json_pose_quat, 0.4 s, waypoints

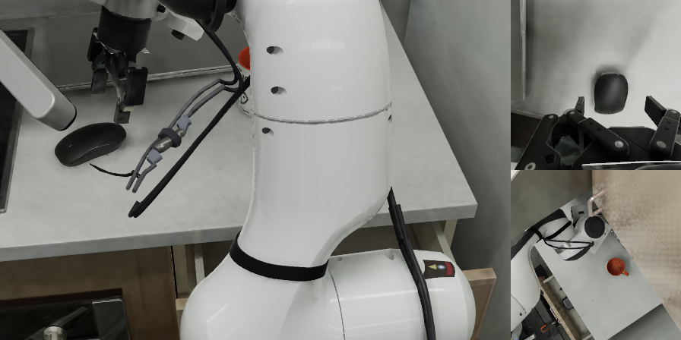R 570 242 247, -15 28 -95, -89 -45 1, 83. Camera -404 100 990, 74 -7 -67, -9 -100 0
{"arm": {"position": [0.570, 0.242, 0.247], "rotation": [0.080, -0.839, 0.519, 0.138], "gripper": 0.083}}

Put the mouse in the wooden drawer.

{"arm": {"position": [0.561, 0.252, 0.215], "rotation": [0.082, -0.838, 0.522, 0.137]}}
